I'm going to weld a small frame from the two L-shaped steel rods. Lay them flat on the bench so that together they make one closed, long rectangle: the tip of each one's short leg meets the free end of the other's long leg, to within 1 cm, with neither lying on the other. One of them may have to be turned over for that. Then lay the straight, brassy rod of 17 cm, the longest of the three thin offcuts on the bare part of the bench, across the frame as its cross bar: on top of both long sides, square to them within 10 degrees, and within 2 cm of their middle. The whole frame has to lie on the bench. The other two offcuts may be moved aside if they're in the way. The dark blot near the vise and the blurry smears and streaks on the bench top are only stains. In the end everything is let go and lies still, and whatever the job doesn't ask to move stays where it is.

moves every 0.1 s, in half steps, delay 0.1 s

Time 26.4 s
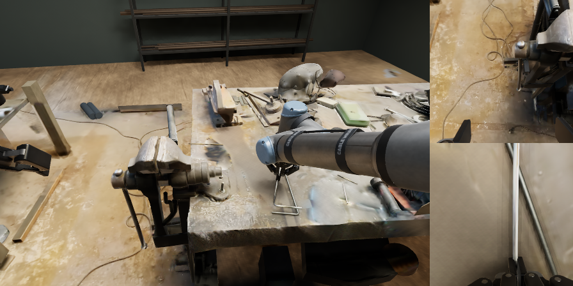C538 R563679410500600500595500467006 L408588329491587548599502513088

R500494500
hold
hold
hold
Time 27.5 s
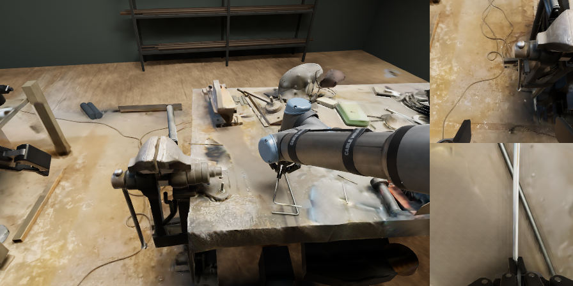C538 R564672409498600506592505461006 L408588329491587548599502513088

R566318440556576537494
R578302420561586546494
R585298401564590554494
R589308389563588560494
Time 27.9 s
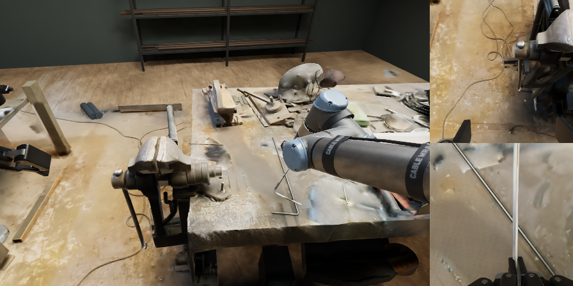C538 R571653403490596527576525440006 L408588329491587548599502513088

R588328381560582564494
R583354383553572563494
R570386395544560556494
R553418420532544544494
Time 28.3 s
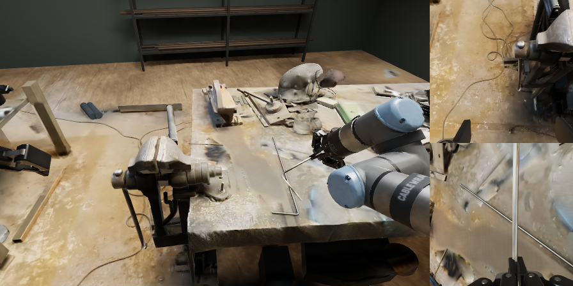C538 R582629388481579558538561430006 L408588329491587548599502513088

R535450447520528529494
R522474469512516516494
R512488484505508507494
R507496491
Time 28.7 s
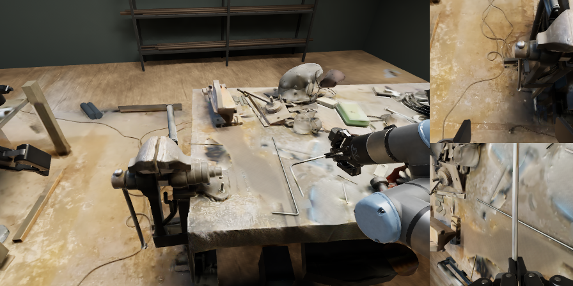C538 R586623382479571567522570432006 L408588329491587548599502513088

R503498495
hold
hold
hold
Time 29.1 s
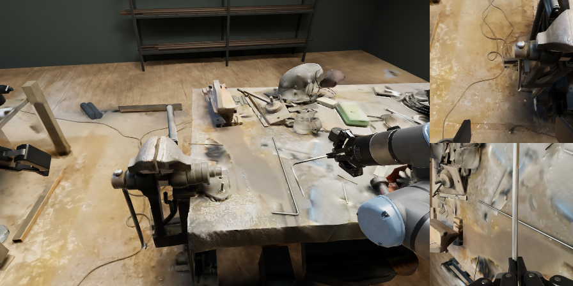C538 R586622381479571567521571432006 L408588329491587548599502513088

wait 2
L505500507500502498500
L518498530501510494500
L542494567504522487500
L572492609505536481500
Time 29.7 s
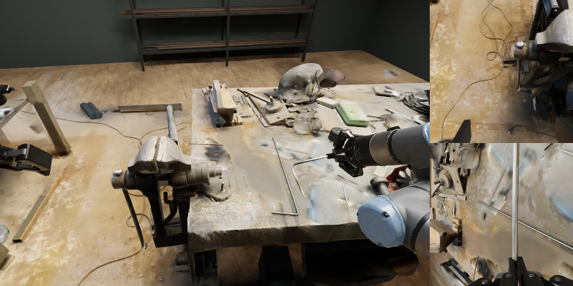C538 R586623381479571567521570432006 L410588331494587549599501511088

L612492652506550471500
L658496688507562463500
L637498655506552469500
L677508671503560463500
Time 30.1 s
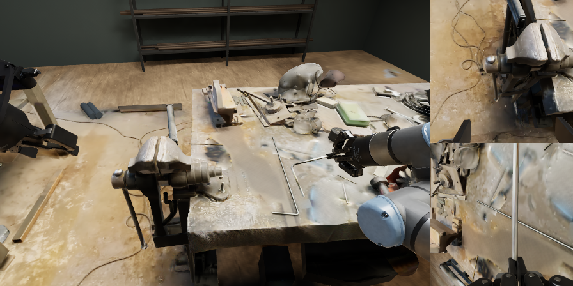C538 R586623381479571567521570432006 L423588350515585550599489490088

L727518682500566460500
L692518645499554466500
L750532655496564460500
L693526610496546470500
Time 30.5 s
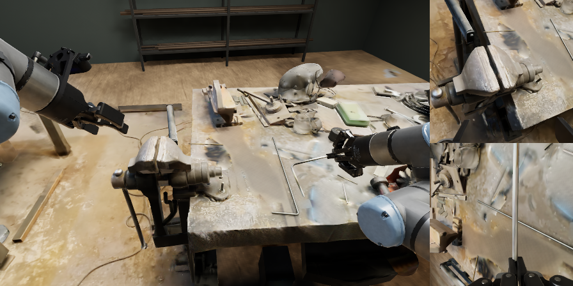C538 R586623381479571567521570432006 L446589369539581544591474466088

L757542615493558465500
L701534583494544473500
L772554585489554465500
L715544561492542473500
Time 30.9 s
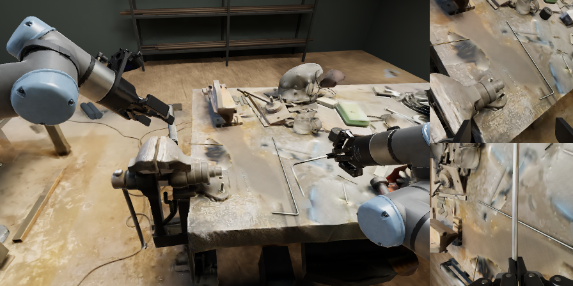C538 R586623381479571567521570432006 L473594382558575531577462449088

L784564553487552467500
L721552536490540475500
L788572520484548470500
L721558509487536478500
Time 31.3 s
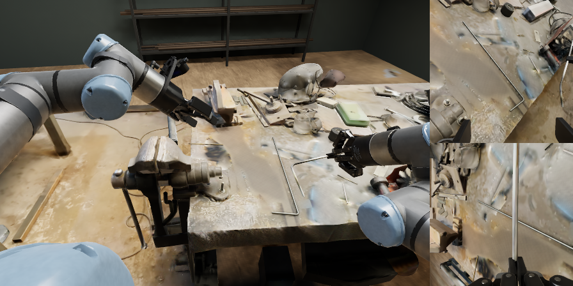C538 R586623381479571567521570432006 L503601388571569515561451438088

L777578489482544474500
L712560486487534480500
L756578464483540476500
L694560469487530482500
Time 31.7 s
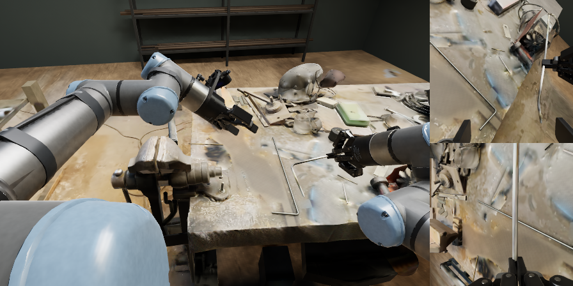C538 R586623381479571567521570432006 L533609387579562498545441433088

L725574448483536480500
L729580434481536482500
L684564444486528486500
L669562440486526488500
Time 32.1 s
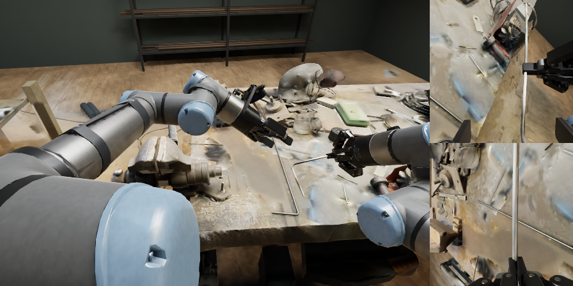C538 R586623381479571567521570432006 L559618381582554483530433432088

L628548450489520491500
L588534465493514493500
L555522478495508497500
L531512488
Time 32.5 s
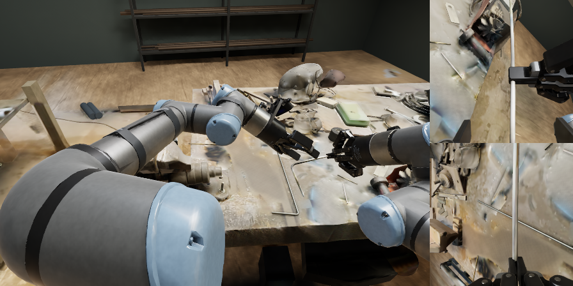C538 R586623381479571567521570432006 L573623376582551474522430432088

L515506494
L508502497
L504500499
hold
